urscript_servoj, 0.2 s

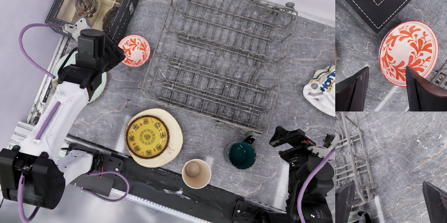R joints 14 47 28 -14 17 27, 278 -266 134, 86 -8 -51, -23 -94 -25, 85. L joints 6 80 50 -20 -7 -44, 357 338 107, 63 19 -76, 66 -65 38, 45. Camera 149 86 878, 11 4 -99, 32 -95 0
servoj([0.2446, 0.8207, 0.4943, -0.2371, 0.2943, 0.4690]) # right
rq_move(0) # right
servoj([0.1038, 1.4003, 0.8811, -0.3432, -0.1287, -0.7648]) # left
rq_move(121) # left

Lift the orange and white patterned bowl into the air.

servoj([0.3149, 0.7736, 0.5365, -0.2491, 0.1990, 0.7458]) # right
servoj([0.0996, 1.4502, 0.8408, -0.2403, -0.1371, -0.7623]) # left
rq_move(125) # left
